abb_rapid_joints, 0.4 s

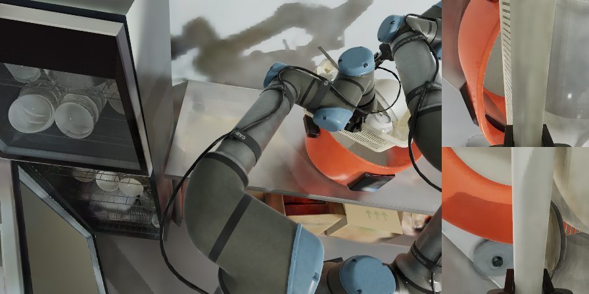R joints -110 -118 -57 -92 114 -241, 652 -567 344, 16 35 -92, -68 71 16, 21. L joints -134 -122 -60 -63 65 -87, 412 -436 347, 1 -56 -83, 61 -65 45, 22. Camera 5 184 932, 54 -21 -82, -21 -97 11
T_ROB_R: MoveAbsJ [-110.1,-118.4,-56.8,-91.8,113.6,-241.2], vmax, fine, tool0;
T_ROB_R: g_MoveTo 21.0;
T_ROB_L: MoveAbsJ [-134.2,-121.6,-60.5,-63.1,65.3,-87.2], vmax, fine, tool0;
T_ROB_L: g_MoveTo 21.8;

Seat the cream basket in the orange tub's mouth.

T_ROB_R: MoveAbsJ [-112.4,-119.3,-55.4,-92.3,113.6,-241.4], vmax, fine, tool0;
T_ROB_R: g_MoveTo 0.4;
T_ROB_L: MoveAbsJ [-135.2,-124.4,-56.1,-64.7,65.2,-86.5], vmax, fine, tool0;
T_ROB_L: g_MoveTo 0.1;
